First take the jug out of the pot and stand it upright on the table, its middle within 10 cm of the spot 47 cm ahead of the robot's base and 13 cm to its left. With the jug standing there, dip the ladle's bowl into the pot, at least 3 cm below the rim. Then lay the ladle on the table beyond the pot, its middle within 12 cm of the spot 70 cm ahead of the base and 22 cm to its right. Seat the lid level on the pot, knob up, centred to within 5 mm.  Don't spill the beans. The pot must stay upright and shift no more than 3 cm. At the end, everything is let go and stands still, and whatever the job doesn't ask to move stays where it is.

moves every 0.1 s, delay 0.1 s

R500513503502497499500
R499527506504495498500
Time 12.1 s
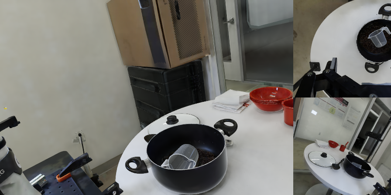C519 R508492360505598481454519586084e394415323

R499540510506492497500
R498549511508490497500
R496552512510489496500
R496537508508492497500
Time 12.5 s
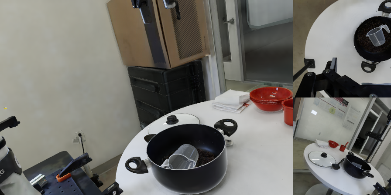C519 R508502362509598485449518584084e395415323

R495536508508492497500
R495536510509491496500
R496542513510489496500
R495533509508492497500
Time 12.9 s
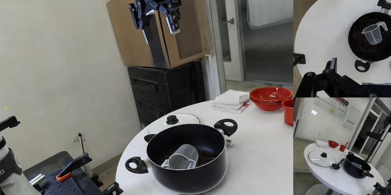C519 R508513365512599492443514581084e395415322

R495535509508492497500
R497538511509491497500
R497544513510490496500
R497535509508492497500
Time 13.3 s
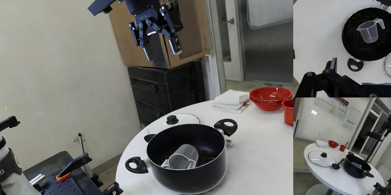C519 R507524367516599499437510577084e397415322

R498536509508492497500
R499538510508491497500
R499543512509490496500
R499534508507492497500
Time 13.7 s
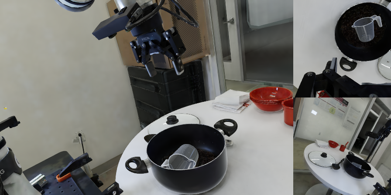C519 R507534370517598506432507573084e401414323

R499537508507492497500
R500538509507491496500
R500544510508490495500
R500535506505493496500
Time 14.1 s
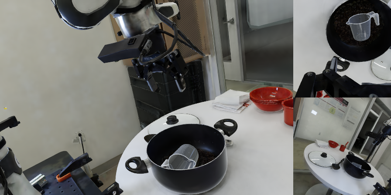C519 R506545373519597515427503568084e409414325

R501537504504493496500
R503538504504492495500
R503543507506490494500e533512566
R506549507506489493500e534518580
